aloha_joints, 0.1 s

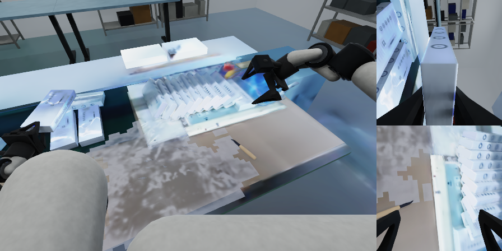R joints -27 54 -17 -113 2 1 -73, 552 -131 248, 17 63 -76, 89 24 39, 89. L joints 12 24 53 -88 113 46 3, 480 556 151, 99 11 -6, 7 -5 100, 29. Torso joints 601. Base. Camera 63 61 591, 69 1 -72, 0 -100 -1
[0.206, 0.413, 0.927, -1.535, 1.979, 0.808, 0.056, 0.32, -0.474, 0.946, -0.293, -1.972, 0.036, 0.023, -1.278, 0.99, 0.601, 0.000, 0.000, 0.000]

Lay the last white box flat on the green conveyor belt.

[0.167, 0.408, 0.930, -1.490, 1.964, 0.733, 0.088, 0.16, -0.474, 0.946, -0.293, -1.972, 0.036, 0.023, -1.278, 1.00, 0.601, 0.000, 0.000, 0.000]
